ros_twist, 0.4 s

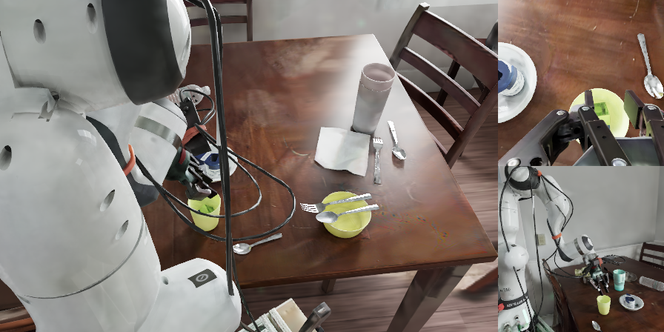R 359 -271 139, -10 -54 -83, -97 23 -3, 37. Camera -212 -9 876, 57 -37 -73, -54 -84 1

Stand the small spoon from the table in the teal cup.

twist: {linear: {x: -0.024, y: -0.026, z: -0.007}, angular: {x: 0.06, y: -0.03, z: -0.71}}
gripper: {position: 0.037}
